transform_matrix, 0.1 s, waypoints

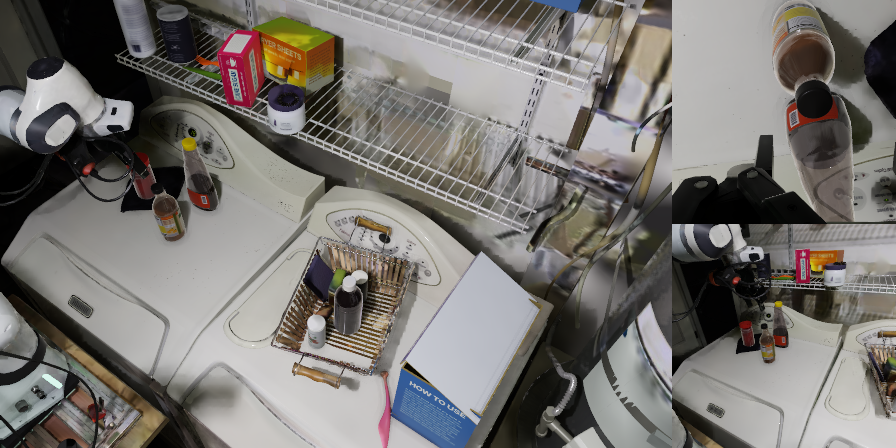R 452 32 282, 26 -4 -96, 18 98 0, 68. Camera -51 -902 1210, 52 36 -77, 57 -82 0
matrix: -0.948 0.175 0.264 0.452 0.170 0.985 -0.044 0.032 -0.268 0.003 -0.964 0.282; gripper: 0.068

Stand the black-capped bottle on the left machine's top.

done
